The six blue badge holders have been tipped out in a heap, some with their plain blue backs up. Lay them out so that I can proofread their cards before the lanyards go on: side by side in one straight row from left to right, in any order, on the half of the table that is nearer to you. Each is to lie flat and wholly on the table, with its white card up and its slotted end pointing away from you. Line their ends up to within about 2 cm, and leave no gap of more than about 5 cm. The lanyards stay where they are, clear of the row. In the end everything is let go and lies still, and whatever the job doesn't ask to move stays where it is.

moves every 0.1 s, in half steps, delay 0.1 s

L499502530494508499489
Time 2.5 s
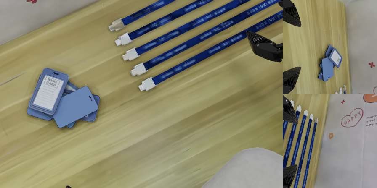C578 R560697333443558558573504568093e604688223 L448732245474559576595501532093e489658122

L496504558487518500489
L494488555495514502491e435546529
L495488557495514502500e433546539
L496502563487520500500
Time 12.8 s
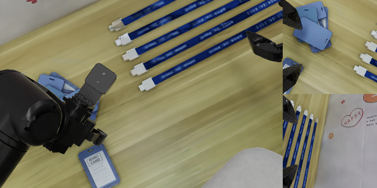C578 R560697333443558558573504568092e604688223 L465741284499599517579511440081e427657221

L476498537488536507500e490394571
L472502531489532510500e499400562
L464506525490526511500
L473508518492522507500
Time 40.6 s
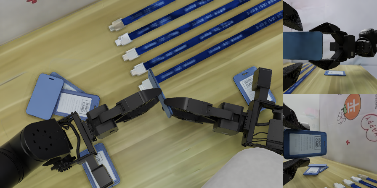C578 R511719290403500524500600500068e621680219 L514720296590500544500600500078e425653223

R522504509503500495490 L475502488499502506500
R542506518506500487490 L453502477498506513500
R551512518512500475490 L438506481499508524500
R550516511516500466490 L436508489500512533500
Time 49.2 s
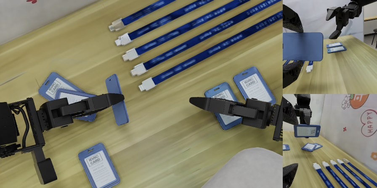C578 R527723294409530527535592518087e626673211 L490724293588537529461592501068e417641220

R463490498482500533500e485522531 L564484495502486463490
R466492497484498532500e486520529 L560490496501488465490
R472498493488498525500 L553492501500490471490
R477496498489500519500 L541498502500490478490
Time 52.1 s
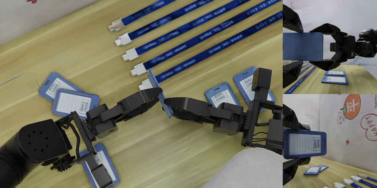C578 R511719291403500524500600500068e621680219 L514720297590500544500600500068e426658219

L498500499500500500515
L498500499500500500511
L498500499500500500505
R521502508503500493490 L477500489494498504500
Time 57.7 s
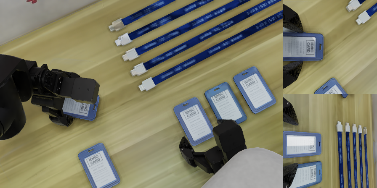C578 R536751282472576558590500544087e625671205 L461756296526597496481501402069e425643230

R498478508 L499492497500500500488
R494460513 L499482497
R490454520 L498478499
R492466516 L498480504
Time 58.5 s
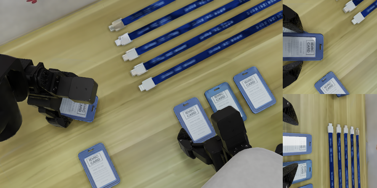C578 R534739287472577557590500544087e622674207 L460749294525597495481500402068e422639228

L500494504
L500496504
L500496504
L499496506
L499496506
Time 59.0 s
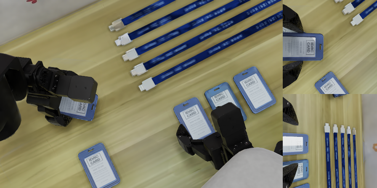C578 R533738288472577558590500544087e622675207 L461748295526597495481500402068e421638228

L500496504
hold
hold
hold
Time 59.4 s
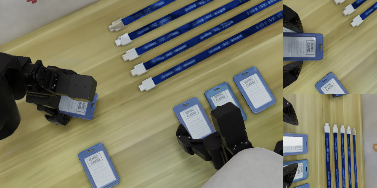C578 R533738288472577558590500543087e621675207 L460747295526597496481501402068e421638228

hold
R500482500 L511500490500488500490
R500462500 L522498482500476500490
R499438506 L528498478498470499490
R500428504 L526500479498466499490
R498448508e497508512 L518502486501480498490
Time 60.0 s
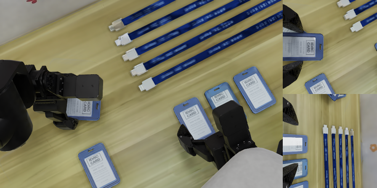C578 R533730287472577557590500544087e620675207 L464747293525597500500500400068e419638225

R498476508e511504523 L519502485501478498490
R502496505 L518502482500466500490
L527500475498464499490
L528498478499464497490
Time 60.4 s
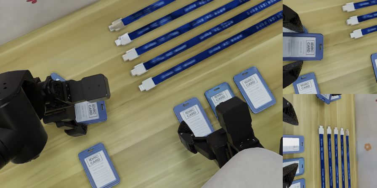C578 R533725288472577558590500543087e620676209 L467747290525597506522500402068e418641222

Re515500520 L529498481501464498490
Re517500524 L527500482500464500490e509546478
L529500481501464498490e513554477
L531500482502462496490
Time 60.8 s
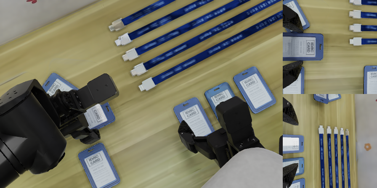C578 R533725288472577558590500543087e622676211 L472747286522597513547501412068e419647219

L527498482499464497490
L528498483499464497490
Re513500519 L530498483501462498490
Re513500519 L531500482499462497490
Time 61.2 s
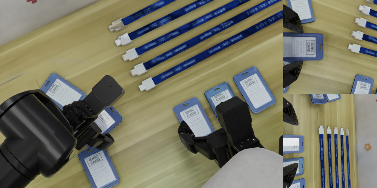C578 R533725288472577558590500543087e622676211 L476746282517597518570501428068e424659214

L531500482500462496490
L530500483500460496490e543554472
L522502482499460497490
L519504483499458497490
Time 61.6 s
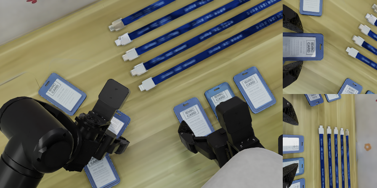C578 R533725288472577558590500544087e624676213 L481745278512597523586501450068e434673208

L525508476497458496490
Re508500515 L525510476497460496490e503512466
Re510500516 L526510475498462499490e489500468
L518510471498466504490
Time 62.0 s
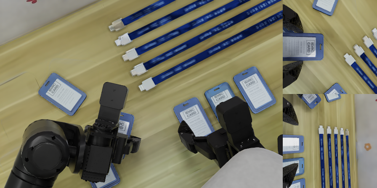C578 R533725288472577558590500543087e624676214 L486745276506596526598499479068e440680201

L528512469498466499490
L527512471498464499490
L526512475498462499490e521518466
L526512477499462497490e520514467
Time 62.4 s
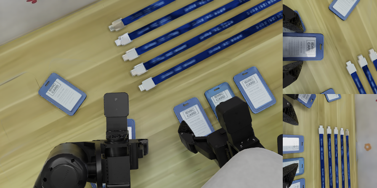C578 R533725288472577558590500544087e625676215 L490747272498596527600500506068e444683193

Re508500515 L523518475498464499490
Re510498516 L526524475498464499490
L520526481498468499490
L513522486499476497490
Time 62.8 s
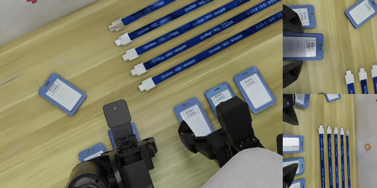C578 R533725288472577558590500544087e626675216 L493750268491596525594500533068e450687187

L507520490498480499490e514506489
L504514491498488499490
L503512493
L502514496
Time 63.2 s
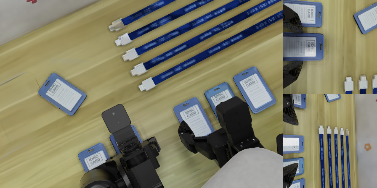C578 R533725288472577558590500543087e626675217 L494753267489596524590499544068e453688185

Re508498515 L501516494
Re507498517 L503516495
L503514495
L503512495
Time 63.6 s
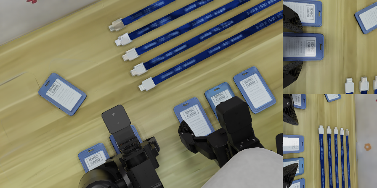C578 R533725288472577558590500544087e627675218 L494755268489596524590499544068e453688185

L503508495
L503506495
L503504495
L503504495
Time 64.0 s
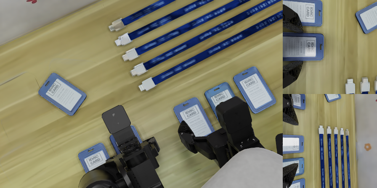C578 R533725288472577558590500543087e627675218 L494756267489596524590499544068e453688185

L502502496
hold
hold
L500500500500500500515
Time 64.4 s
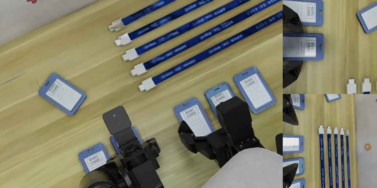C578 R533725288472577558590500543087e627675219 L495757267489597524590499544068e453688184

L500500500500500500515
L500500500500500500512
L500498500500500500505
L496468503498496499500
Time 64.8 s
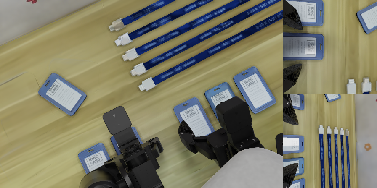C578 R533725288472577558590500543087e627675219 L495757267489597524590499544081e452687186

L493436505496492498500
L475436530498486495500
L436454536495488502500e397426586
L434462544496486500500e438444559
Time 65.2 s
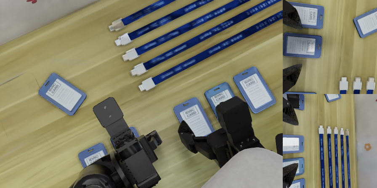C578 R533725288472577558590500543087e627675219 L492747269492598519586497551082e440680195

L462474533498492499500
L461490535498490499500
L453498542495486496500
L438492555495484496500e476466535
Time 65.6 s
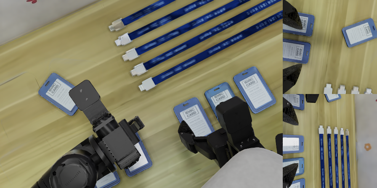C578 R533725288472577558590500543087e627675219 L484744275492599515581498558082e432673203

L456492541496488498500e475466533
L451494541498488499500
L451500541495486496500
L437496552495482496500
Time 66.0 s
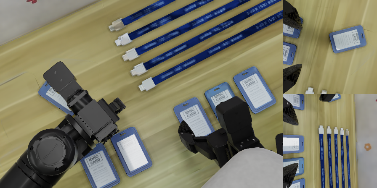C578 R533725288472577558590500543087e627675219 L474744283494599510575498566082e429668208

L456494541497488496500e487470532
L456494541497488496500e486466533
L448498544495486497500
L442498547495486497500
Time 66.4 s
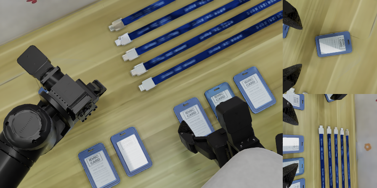C578 R533725288472577558590500543087e627675219 L465744291497600506568498573082e427663214

L459496538497490496500
L467504533499490497500
L476512526497490496500e500480527
L478510523497492496500e500476527
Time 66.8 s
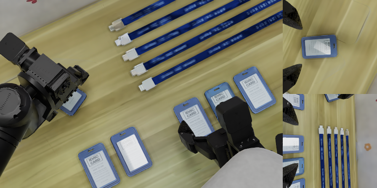C578 R533725288472577558590500543087e627675219 L457745298499600503562498579082e428661219

L478508518497494501500
L485508513
L492506512499496497500
L490504511
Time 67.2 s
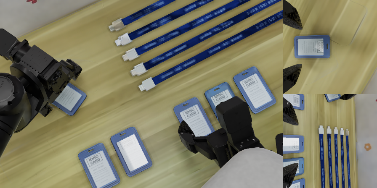C578 R533725288472577558590500543087e627675219 L453747301500600501559499581082e429658223

L489502513501496498500e499484515
L491502514e498482517
L487504509499498502500
L494502504
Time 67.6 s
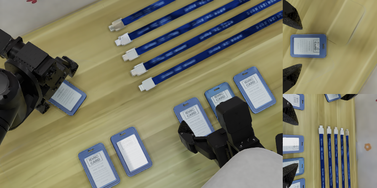C578 R533725288472577558590500543087e627675219 L451749303501600501556499583082e429656225

L500498504
L501496503
L501496503
L503496504
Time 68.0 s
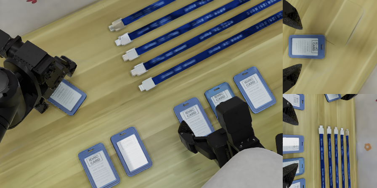C578 R533725288472577558590500543087e627675219 L451749303501600500556499583082e429656226

L501496503
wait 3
L501524498
L502546496497502501500
L500552491
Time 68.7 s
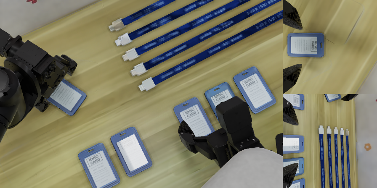C578 R533725288472577558590500543087e627675219 L451751304501600501556499583082e430656226

L501544494
L499526497
L500514496
L499506497500500500480
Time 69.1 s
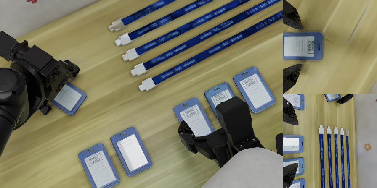C578 R533725288472577558590500543087e627675219 L451758303501600500557500582082e433658228

L499504497500500500480
L499504497500500500484
L499506497500498500494
L499506497500498500494
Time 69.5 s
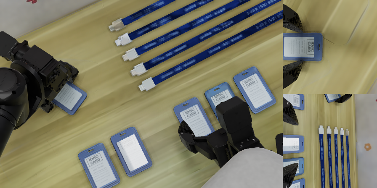C578 R533725288472577558590500543087e627675219 L451758303501600500557500582069e433658229

L500506496500500500494
L500490496500500500488
L500474496
L500454500
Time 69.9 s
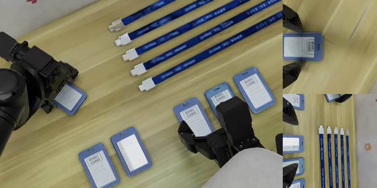C578 R533725288472577558590500543087e627675219 L451756303500600500557500582069e432658228

L498442504
L497462505
L497486505
hold
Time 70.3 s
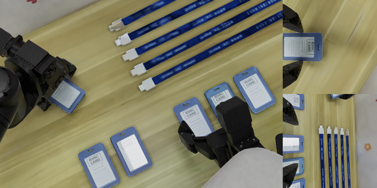C578 R533725288472577558590500543087e628675219 L451749303501600500557500582069e429656226

hold
R520500510 L526498488500504500490
R538500518 L553498477500510500490
R532500513 L544502481500508500490
R535500515 L544502479500510500490
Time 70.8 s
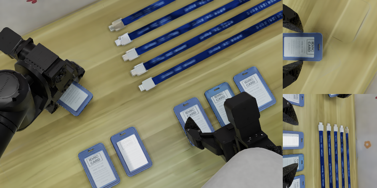C578 R537725290472577558590500543087e631672219 L457748301501600500560499580069e429657225

R546498520 L555500473500512500490
R559500529 L571502468498516499490
R541500517 L547504476498510499490e499494506
R539500516 L548502479500510500490e498490508
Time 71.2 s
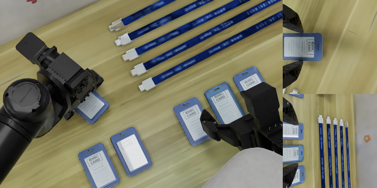C578 R546725294472576558590500544087e638665220 L468748296501600500566499575069e429659224

R546500520 L552498476501514503490
R559500526 L568498469500516500490
R541502515 L548500479500510500490
R520502505 L549502477498512499490
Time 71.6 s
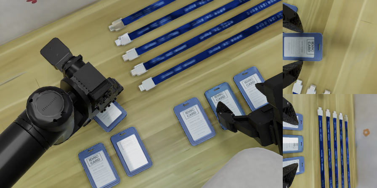C578 R553725298471576558590501544087e643659220 L477747292500600500571499570069e430658225

R504502497 L557500474500514500490e510496516
Re508492511 L571500468500516500490e513496519
Re509492513 L545500480499512502490
R502504496 L545500480500510500490
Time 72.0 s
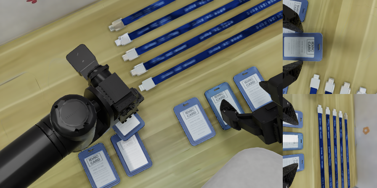C578 R555725299472576558590500543087e645657220 L490747287501600500578500563068e432658227

L555500478500512500490
L571500468498516499490e522500524
L549502477500512500490e513490524
L545506480502512501490
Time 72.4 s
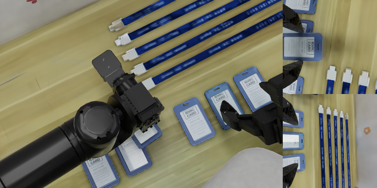C578 R555725299472577558590500544087e645656221 L500747282501600500583500556068e436659230

L554512475500514500490
Re506494514 L565514471498514499490
Re508492515 L549532477500514500490
L537548482500514500490e531506519
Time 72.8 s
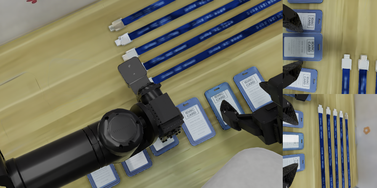C578 R555725299472576558590500543087e646656222 L511749278501600501588499548068e441660234

L518548486497506501490e522502515
L503536495
L496520500499500502514
L499508497500500500514
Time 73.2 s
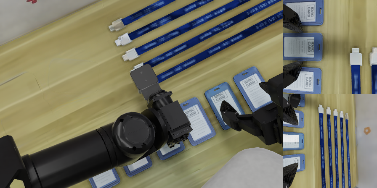C578 R555725299472577558590500544087e646655223 L514756276500600500590500545069e445661236

L503502499500500500511
L501500498500500500505
Re506494514 L501478498
Re506492514 L501456498
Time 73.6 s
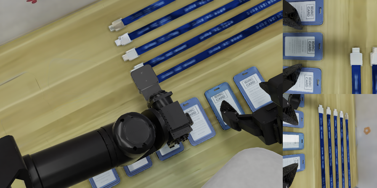C578 R555725299472576558590500543087e646655223 L514756276500600499590500544081e445661236

L502440505e481468513
L502440505e481464515
L497448505
L497462501
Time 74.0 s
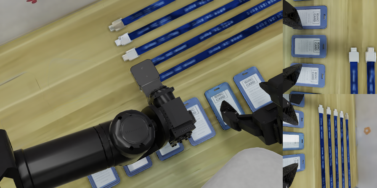C578 R555725299472577558590500544087e647654224 L515746276500600499590500544081e442656238

L498468504
L500474504e493470514
L500476504e494466517
Re506494514 L498482504
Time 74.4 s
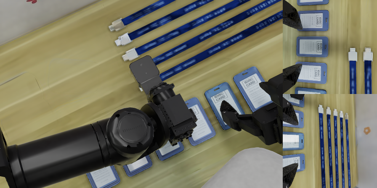C578 R555725299472577558590500543087e647654225 L514740276501600499589500545081e440652239

Re506492514 L500486500
L500488500
L499488502e498472514
L501486503e498466517
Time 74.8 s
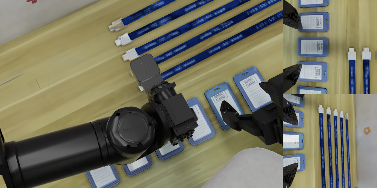C578 R555725299472577558590500544087e648653226 L515737276501600499590500545081e439649241

L498488504
L500494500
hold
Le500490504
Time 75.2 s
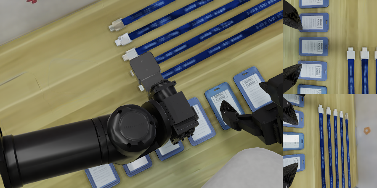C578 R555725299472577558590500543087e648653226 L515735276500600500590500544081e439645243

Le500490504
hold
hold
hold
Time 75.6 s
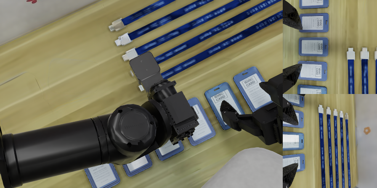C578 R555725299472577558590500544087e648653226 L514735276500600500590500544081e439644243

hold
hold
hold
hold
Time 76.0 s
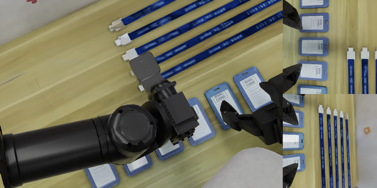C578 R555725299472577558590500544087e648653226 L514735276500600500590500544081e439644243

hold
hold
hold
hold
